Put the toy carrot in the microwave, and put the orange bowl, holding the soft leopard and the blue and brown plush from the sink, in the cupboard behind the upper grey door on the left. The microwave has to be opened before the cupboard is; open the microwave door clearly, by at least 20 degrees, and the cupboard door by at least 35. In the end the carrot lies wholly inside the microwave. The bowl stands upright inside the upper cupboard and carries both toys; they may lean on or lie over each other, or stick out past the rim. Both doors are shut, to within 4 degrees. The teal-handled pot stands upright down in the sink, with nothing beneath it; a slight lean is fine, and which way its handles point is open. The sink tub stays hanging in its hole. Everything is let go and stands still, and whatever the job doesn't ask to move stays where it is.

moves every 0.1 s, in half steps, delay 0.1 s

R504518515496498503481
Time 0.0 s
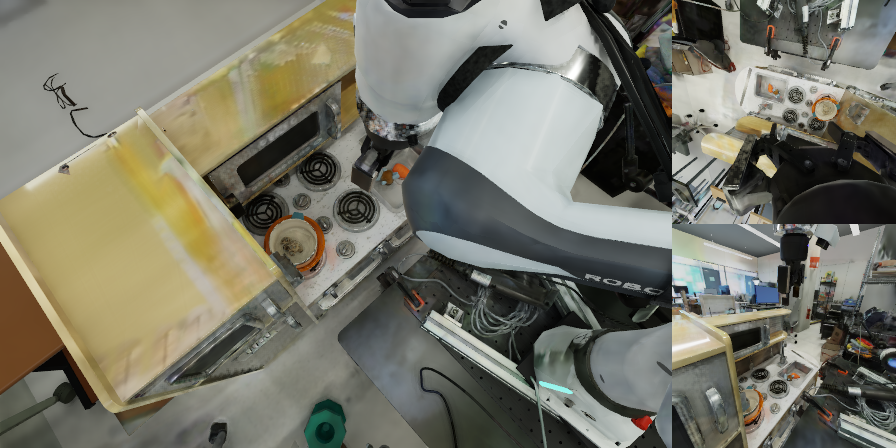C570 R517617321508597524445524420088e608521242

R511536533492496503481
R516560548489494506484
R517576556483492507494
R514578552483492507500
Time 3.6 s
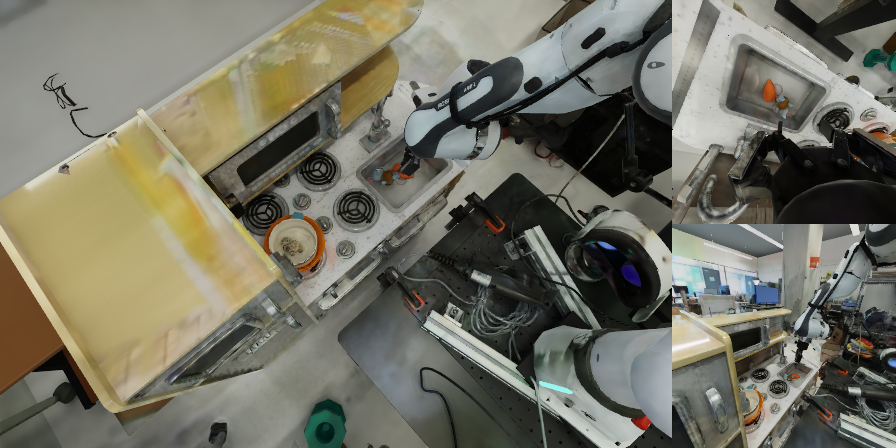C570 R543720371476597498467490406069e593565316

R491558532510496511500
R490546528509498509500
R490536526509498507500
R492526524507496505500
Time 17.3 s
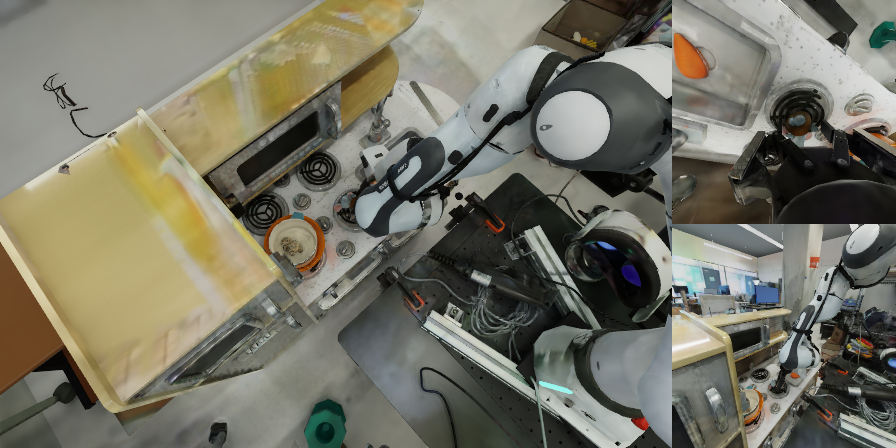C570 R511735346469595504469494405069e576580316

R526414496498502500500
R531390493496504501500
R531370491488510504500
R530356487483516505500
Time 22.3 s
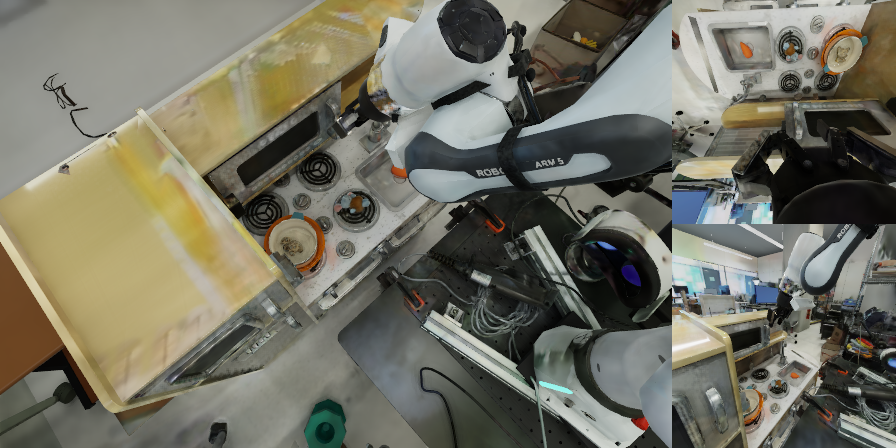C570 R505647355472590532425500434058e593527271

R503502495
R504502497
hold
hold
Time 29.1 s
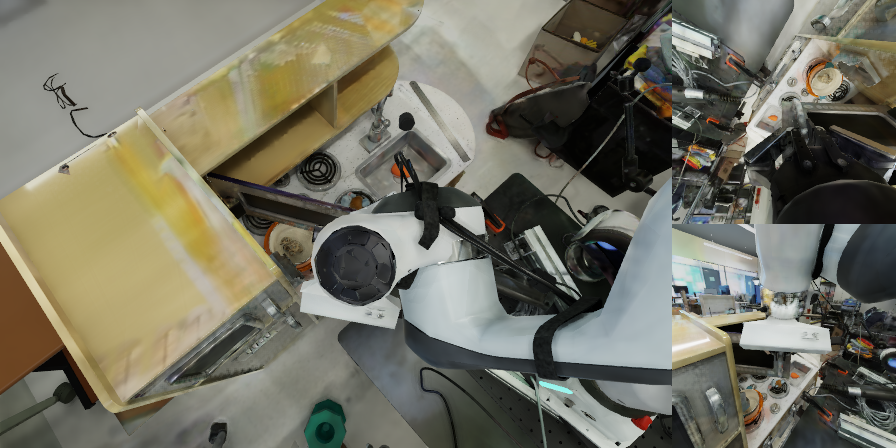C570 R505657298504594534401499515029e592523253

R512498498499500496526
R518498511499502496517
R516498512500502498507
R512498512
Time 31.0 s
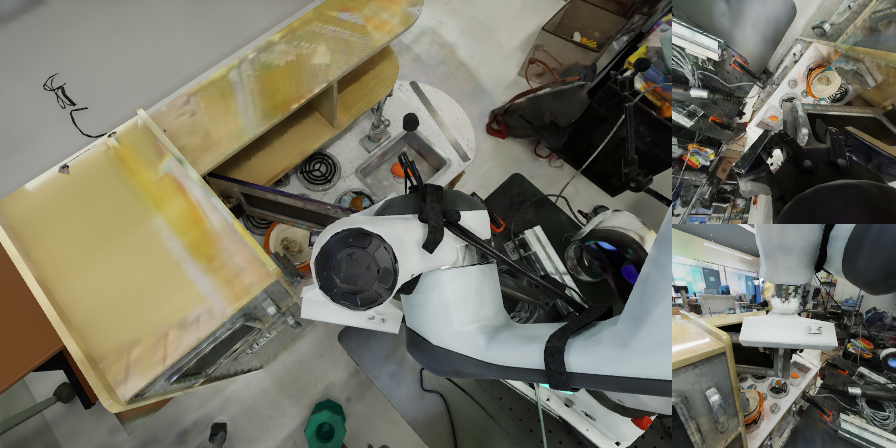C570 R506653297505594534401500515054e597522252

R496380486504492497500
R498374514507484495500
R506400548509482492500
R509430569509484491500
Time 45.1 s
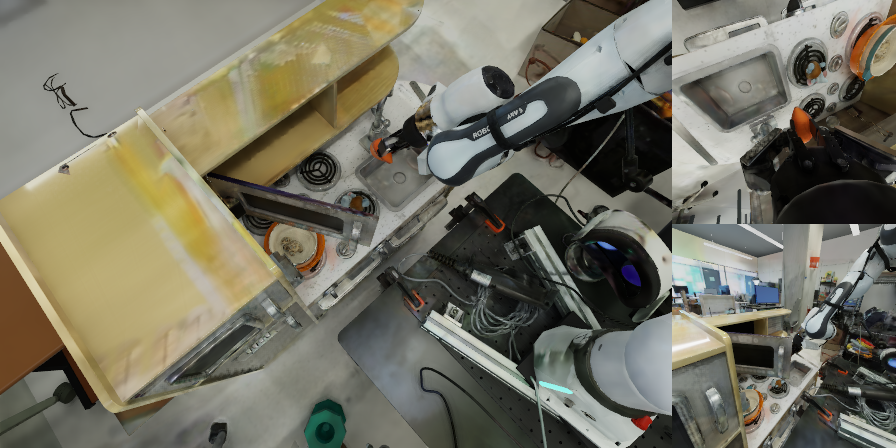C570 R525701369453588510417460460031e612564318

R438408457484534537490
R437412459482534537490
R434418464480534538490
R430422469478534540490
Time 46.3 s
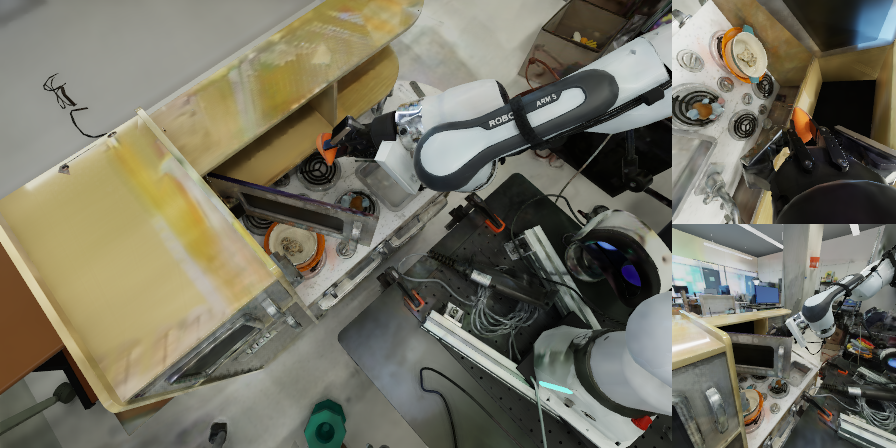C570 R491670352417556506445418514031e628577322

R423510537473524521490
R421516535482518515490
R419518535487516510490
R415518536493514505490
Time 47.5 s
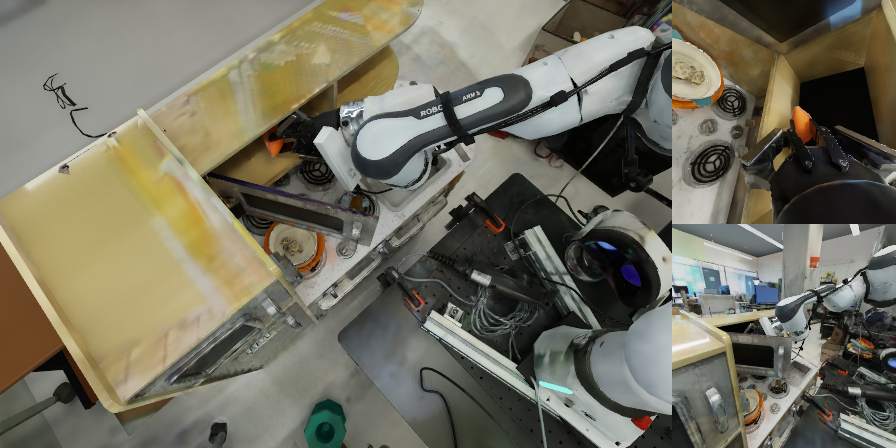C570 R464670356412547505456415528031e610592327

R487532522499510496490
R493528521499508496490
R498526523499508496490
R502524524499510496490
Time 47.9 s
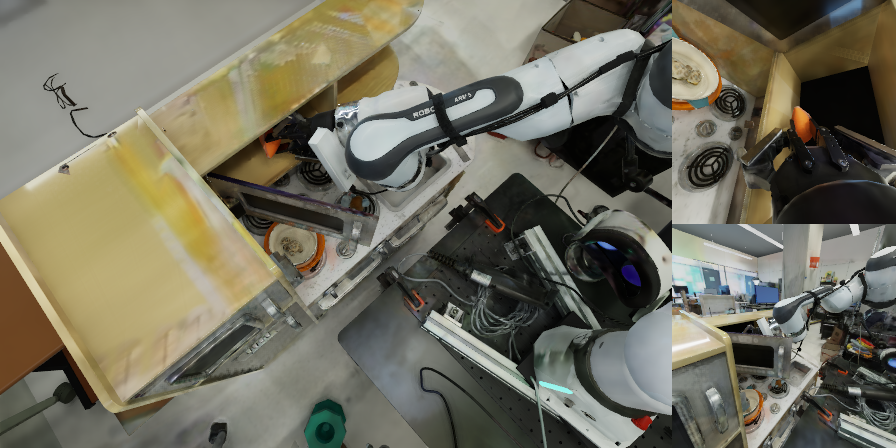C570 R462671356412547505456415528031e608593327

R503524522497510496490
R503520520497508496514
R501512516500508498505
R498502512502504500513
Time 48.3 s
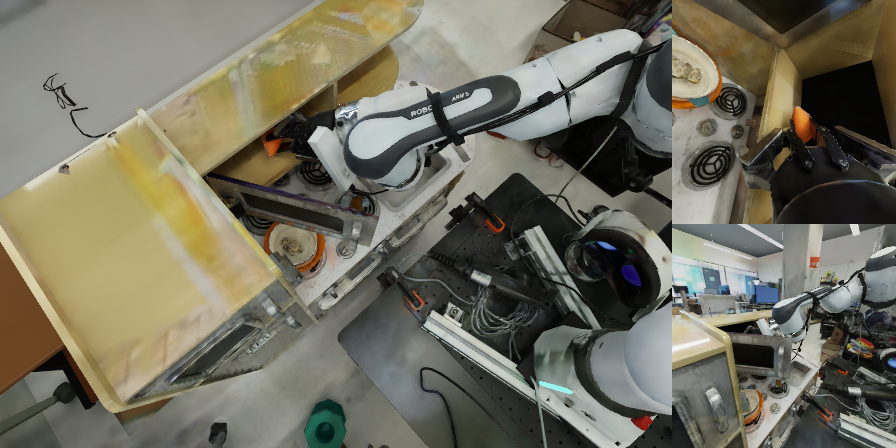C570 R462673358413548507456416530037e608593327

R499496508502504500507
R499498506500504500507
R501498506
R501498506
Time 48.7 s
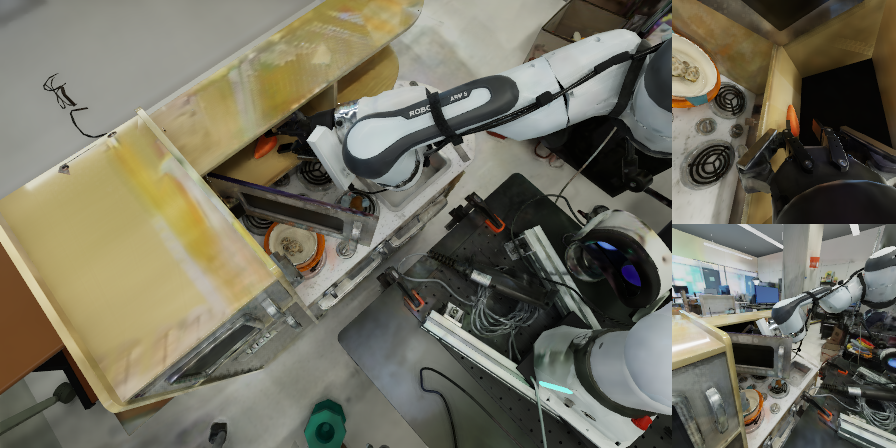C570 R462673358413548507456415530044e607593327

R501498506
R501498504
R501498504
hold
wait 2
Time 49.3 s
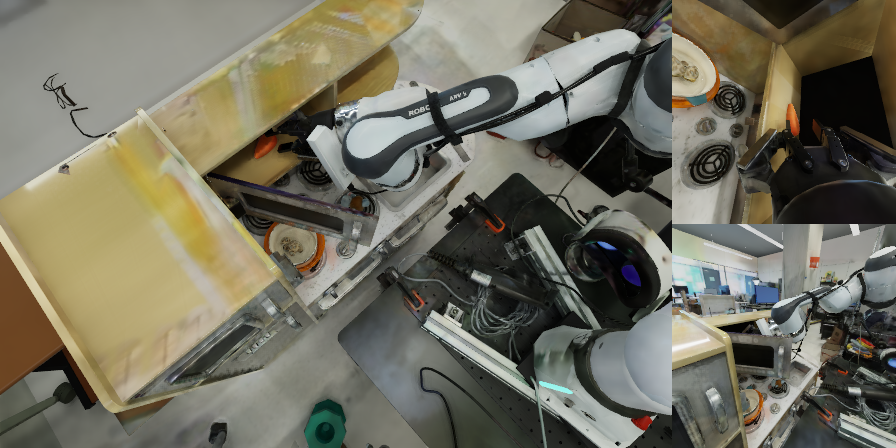C570 R462673359413548508456416531044e607593327

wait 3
R526496498
R550496496
R580494491
R603490484
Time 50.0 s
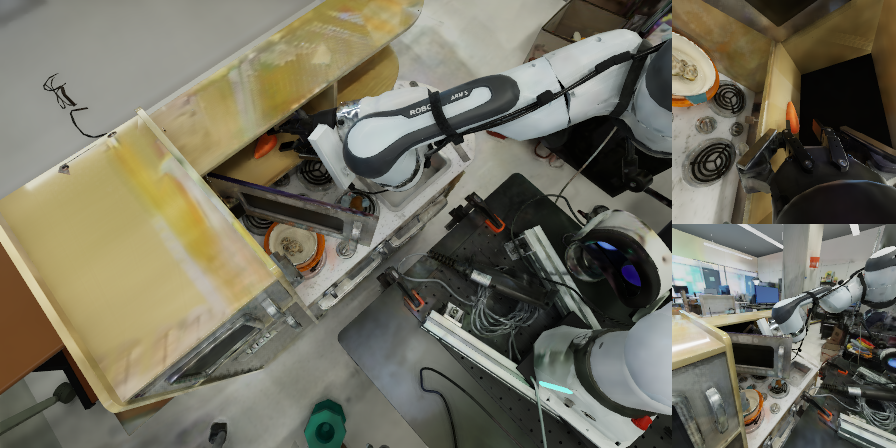C570 R465673360413548510457416532044e610593327

R586490480
R588490470503492495500
R587490460505490493500
R568490459505490493500
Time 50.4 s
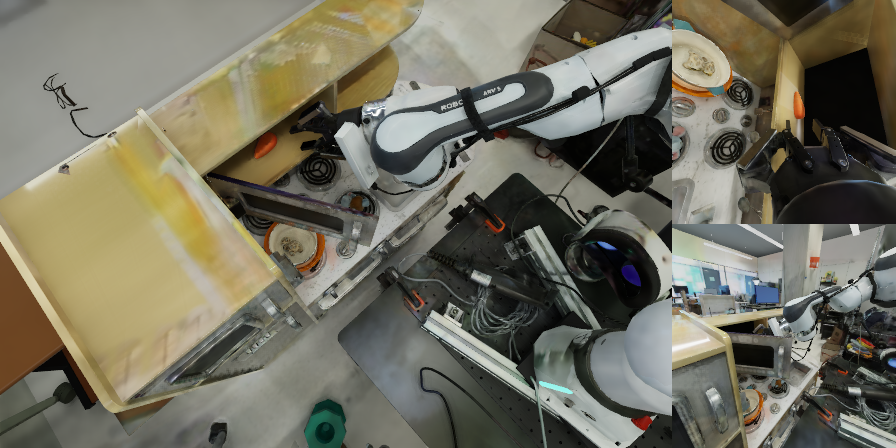C570 R478673360414549510456416533044e620590326

R564490443509484480500
R562492429511480468500
R550484421513476457500
R546478422514474447500
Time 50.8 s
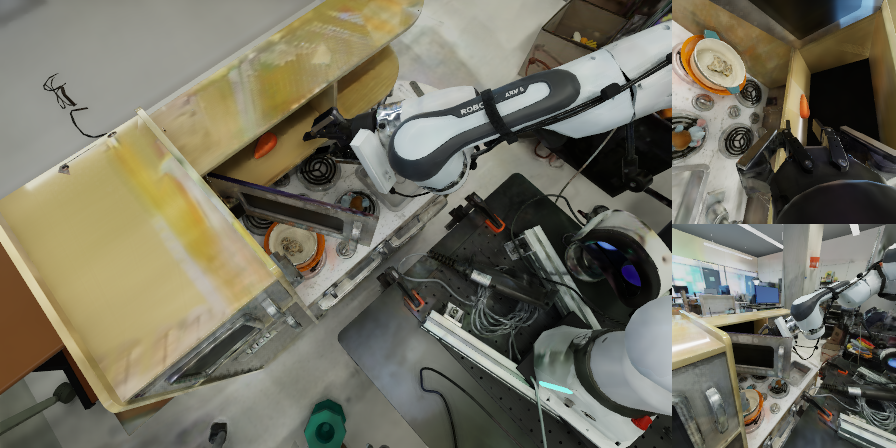C570 R484671353417555507448419527044e621579323

R535462430515474443500
R530448436519476440500
R527430441520480438500
R527420441520482438500
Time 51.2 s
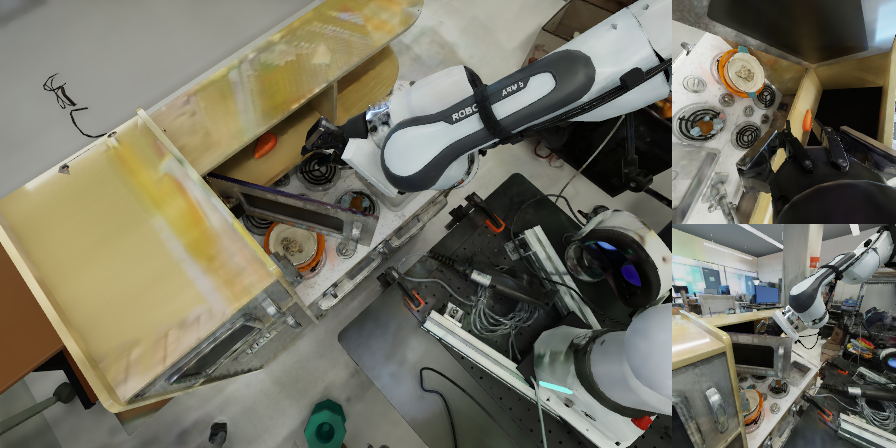C570 R483664343430572502429431514044e609554310

R531406438522486438460
R536396435523488440460
R542392433523490442460
R548390430521492444469
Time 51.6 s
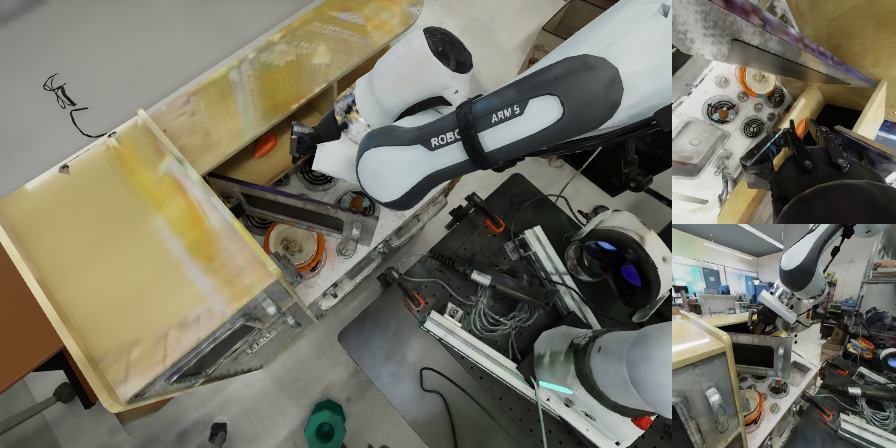C570 R481649332450587504413450501021e596533284

R552398423522492446479
R556408418520492446489
R557440416514494451500
R558466418511494456500
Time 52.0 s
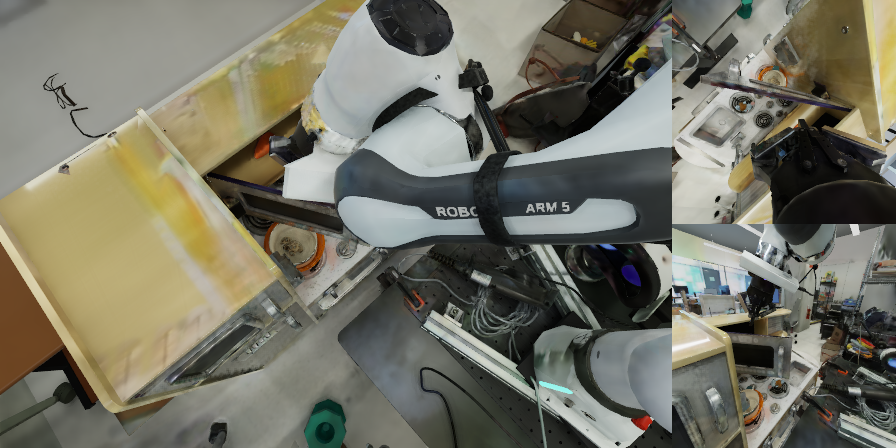C570 R483632318470595510405471493000e594524258

R555488426506494463500
R555514428503492465500
R556534432501490465500
R555546437499488468500
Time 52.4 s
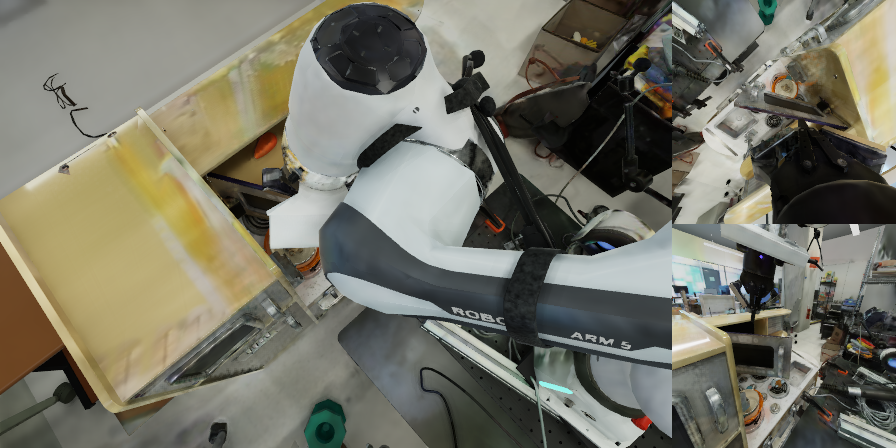C570 R486629304483598512402484488000e595522245

R550544458500490474500
R549552476500488478500
R547556492501488480500
R546560497499486482500
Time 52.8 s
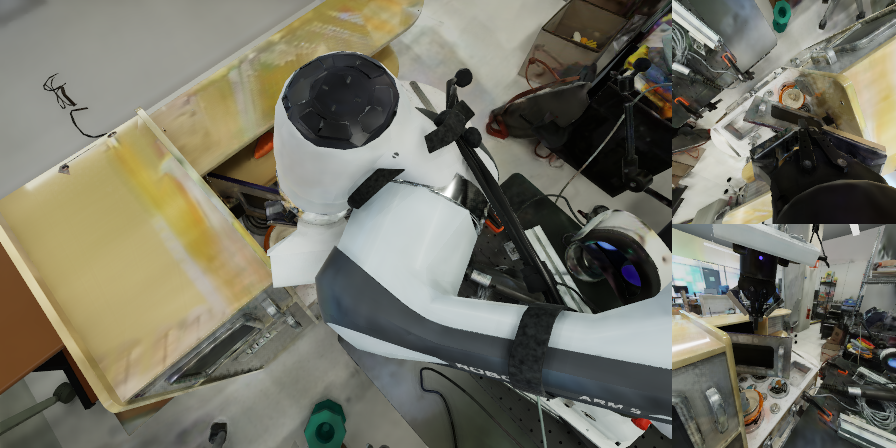C570 R489633298489599511402491484000e595522243

R540558496499486484500
R534556497498486486500
R528550498498486488500
R524548500498486490500
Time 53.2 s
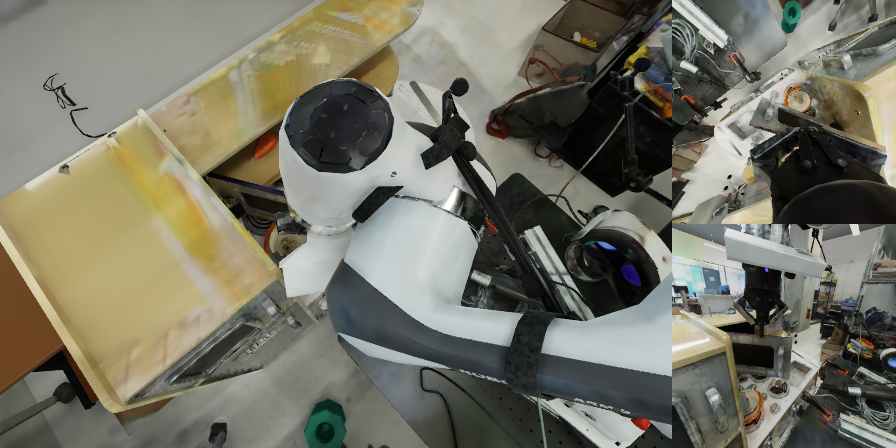C570 R492637297493599511402496480000e595522244

R521546503498484490500
R519546503499484492500
R519546503499484492500
R517542505499486492500
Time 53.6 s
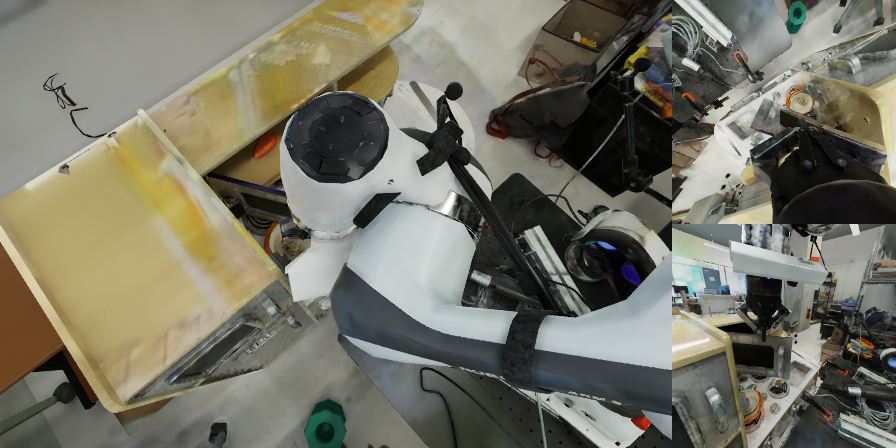C570 R493640296495599511403497477000e594522246

R517536505499488494500
R515530504497490494500
R515526504497490494500
R515526506499490494500
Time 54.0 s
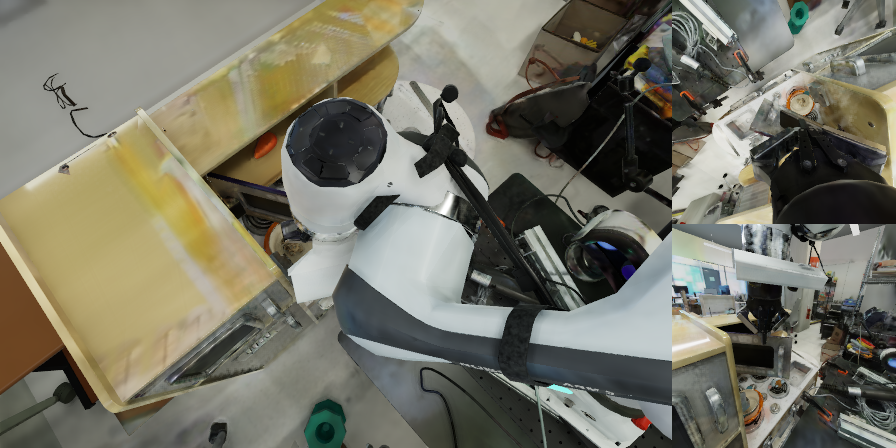C570 R493641296495599511403498475000e594523248

R515526506499492494500
R513522506499494496500
R509516505
R505508503
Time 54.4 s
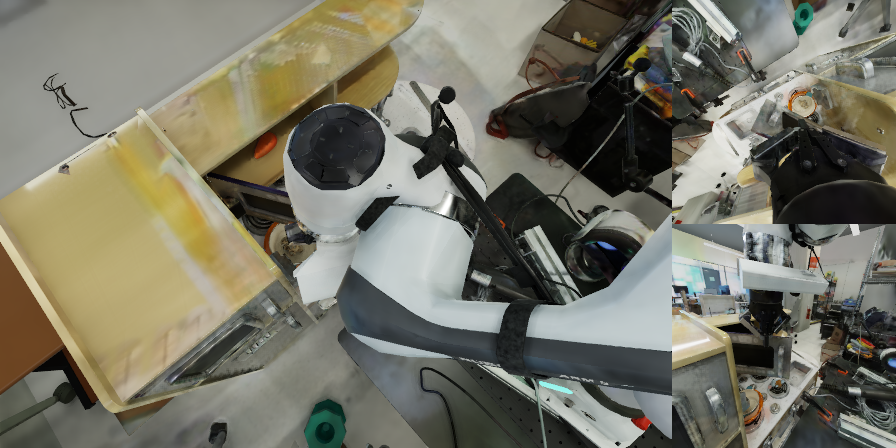C570 R495644297497599510404500473000e594523249

hold
hold
hold
hold
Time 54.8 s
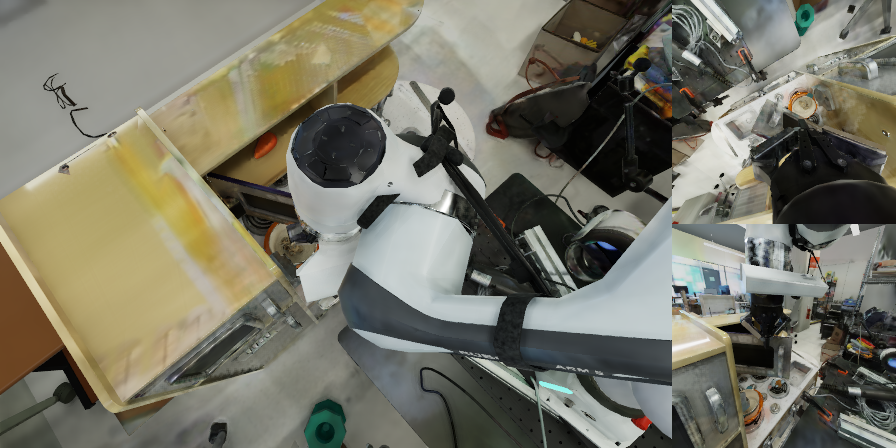C570 R495645297497599510404500472000e593523250

hold
R500496502
R500498502
R500498502
R502498502
hold
R507508521
R513520543502498500500
R518528564504494501500
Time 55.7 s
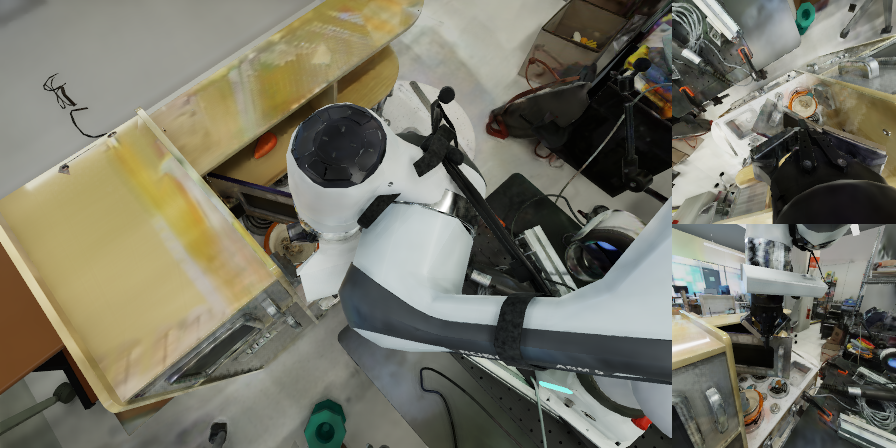C570 R496645298497599511404500471000e593523251

R520536574505492503500
R517534580505488503500
R516526585507482505500
R510520588507480507500
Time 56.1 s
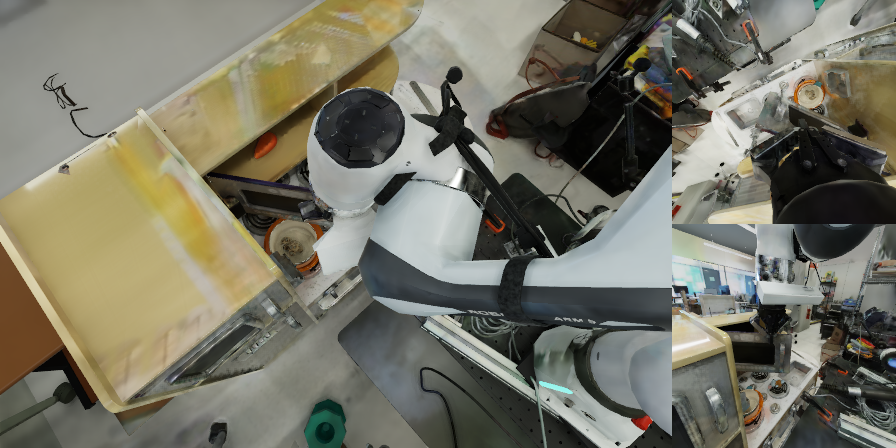C570 R499648312495598518406501467000e594523256

R506514588509478507500
R502512589509478507500
R496512590509478507500
R488512591509478507500
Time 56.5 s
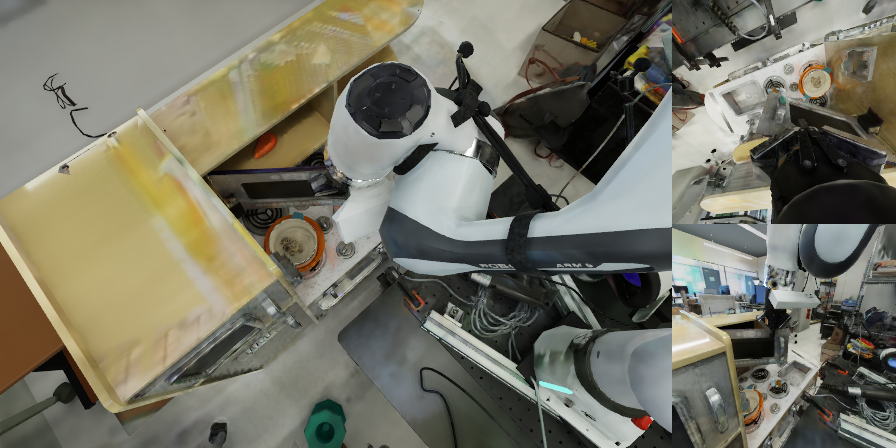C570 R501648324490597523409501458000e594524261

R479512595509478509500
R469512596509478509500
R463512597508478509500
R456514594508478509500
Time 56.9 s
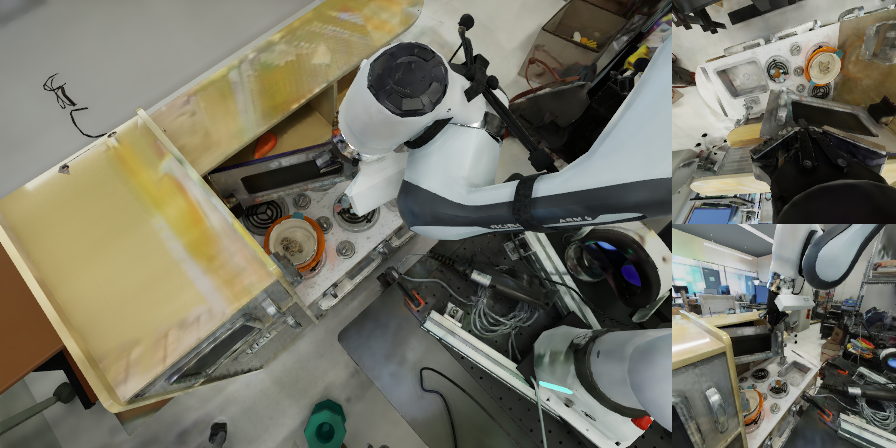C570 R499648339483594531415502448000e595526270

R455514586506478509500
R458516567503482508500
R460518555503486506500
R463518546503488504500
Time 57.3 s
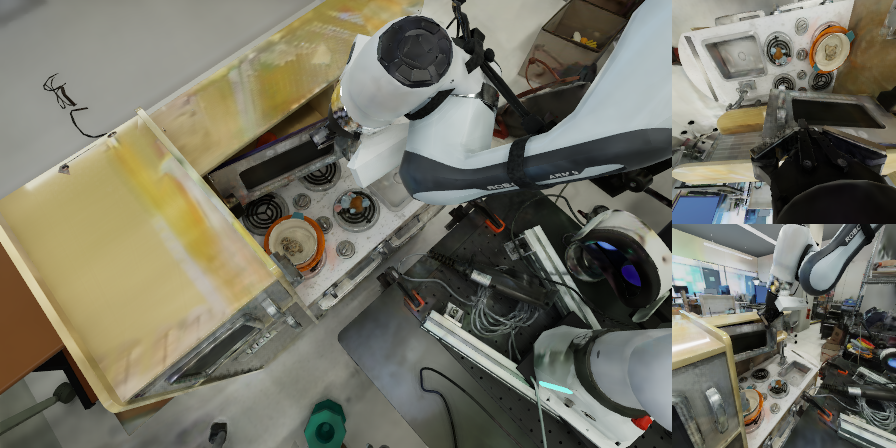C570 R495647349477592533419500441000e595529278

R466516542503488504500
R473516533502492502500
R476516530502492502500
R478516528500494502500
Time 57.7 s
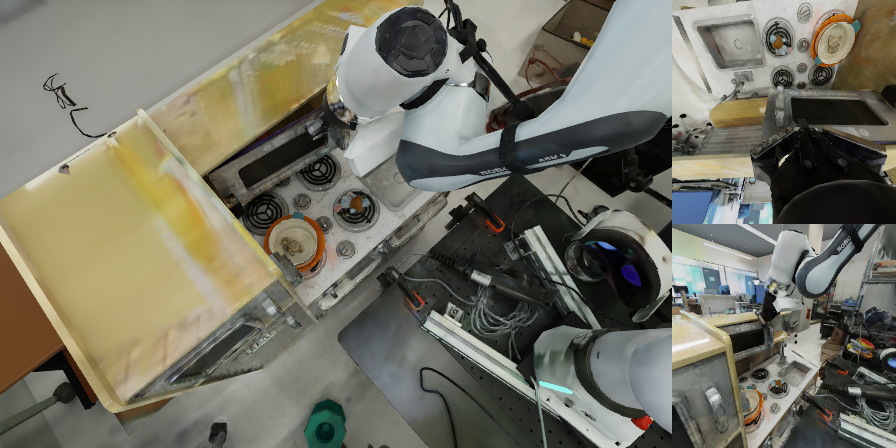C570 R492648353473590534422500438000e594531282

R478516526500494502500
R478516528500494502500
R480516527502494502500
R480516527502494502500
